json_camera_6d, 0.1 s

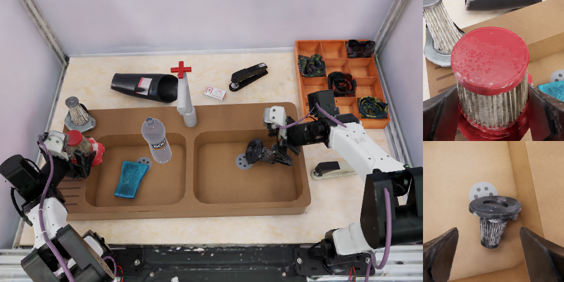R 164 14 955, -78 15 61, 14 -91 40, 74. L -366 23 954, 31 -70 64, 95 30 -12, 69. Camera 964, -5 -49 -87
{"right": {"position": [0.164, 0.014, 0.955], "rotation": [-0.614, -0.395, -0.683, 0.140, -0.906, 0.398], "gripper": 0.074}, "left": {"position": [-0.366, 0.023, 0.954], "rotation": [0.105, -0.644, -0.758, 0.946, 0.300, -0.124], "gripper": 0.069}}

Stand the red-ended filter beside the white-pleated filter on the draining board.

{"right": {"position": [0.187, 0.029, 0.994], "rotation": [-0.646, -0.485, -0.590, 0.252, -0.864, 0.435], "gripper": 0.075}, "left": {"position": [-0.396, 0.016, 0.965], "rotation": [0.050, -0.613, -0.789, 0.956, 0.257, -0.139], "gripper": 0.028}}
